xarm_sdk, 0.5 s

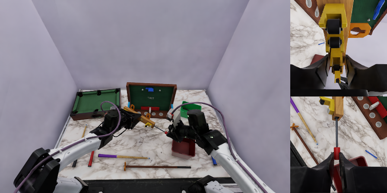R 238 -140 199, 47 67 -58, 82 -57 1, 14. L 345 24 192, 75 -56 -36, 29 -21 93, 32. Camera -96 -5 840, 68 -2 -73, -2 -100 1
right.set_servo_cartesian([238.0, -140.3, 199.3, 179.1, -54.7, 56.2])
right.set_gripper_position(134)
left.set_servo_cartesian([344.7, 24.0, 191.8, 111.0, 0.6, 53.2])
left.set_gripper_position(303)

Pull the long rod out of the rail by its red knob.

right.set_servo_cartesian([181.4, -190.5, 195.1, 182.8, -54.4, 57.9])
right.set_gripper_position(0)
left.set_servo_cartesian([375.4, 69.5, 195.1, 110.5, -0.1, 52.2])
left.set_gripper_position(0)
